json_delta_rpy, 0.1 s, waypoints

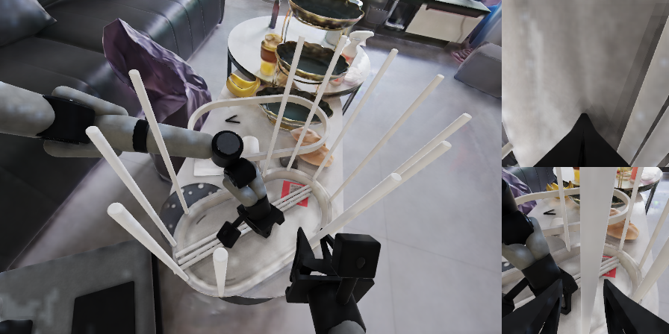R 547 11 217, 28 90 -33, 96 -29 -1, 35. L 529 84 16, 25 -40 -88, -33 82 -46, 0. Camera 382 -58 565, 25 52 -82, 95 -28 11

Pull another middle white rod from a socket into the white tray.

{"right": {"position": {"x": -0.2, "y": -3.7, "z": -1.4}, "rotation": {"roll": -0.1, "pitch": -0.2, "yaw": 0.0}, "grip": 0.40}, "left": {"position": {"x": -3.5, "y": 0.2, "z": -3.8}, "rotation": {"roll": -0.7, "pitch": 0.4, "yaw": -0.1}}}
